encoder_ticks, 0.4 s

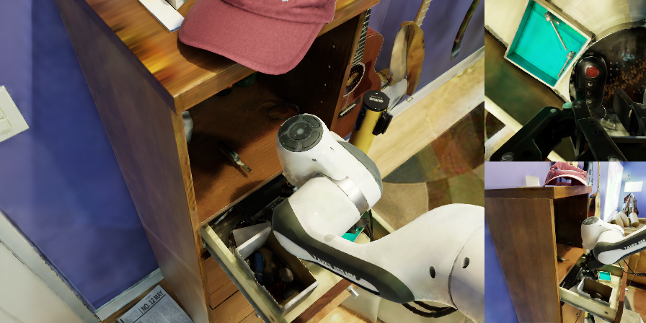R joints -17 -3 13 -128 -20 128 46, 527 -92 -83, 3 -29 -96, 63 75 -21, 31. Camera 220 293 764, 48 -30 -83, -53 -85 1
1857,2019,2191,594,1822,3502,2574,31

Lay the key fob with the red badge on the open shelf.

1857,2026,2191,586,1817,3516,2582,43
